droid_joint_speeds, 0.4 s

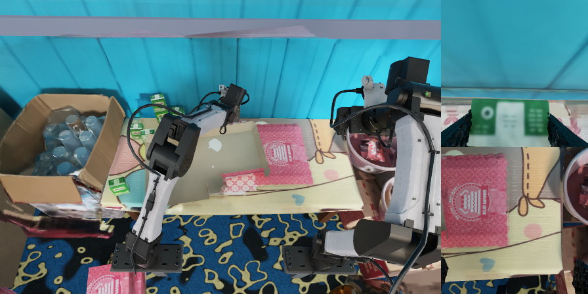R joints -14 77 99 -84 -5 -11, 277 -310 318, 47 -1 -88, -3 -100 0, 94. L joints -30 131 100 -19 -21 -22, 536 26 71, 69 2 -72, 0 -100 -2, 49. Camera -147 49 854, 55 -1 -83, 1 -100 1

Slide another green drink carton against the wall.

[0.00, 0.00, 0.00, 0.00, 0.00, 0.00, 0.00, 0.00, -0.01, 0.00, 0.00, 0.01, -0.01, 0.31]
